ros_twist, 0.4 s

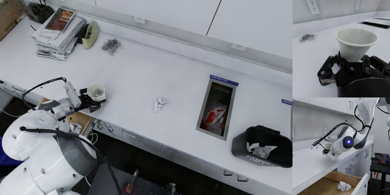R 521 405 48, 75 -54 -38, -60 -80 -5, 69. Camera 220 33 867, 41 15 -90, 33 -95 -1

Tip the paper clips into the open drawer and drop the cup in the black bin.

twist: {linear: {x: -0.092, y: 0.064, z: 0.088}, angular: {x: 0.44, y: 0.23, z: -0.32}}
gripper: {position: 0.069}
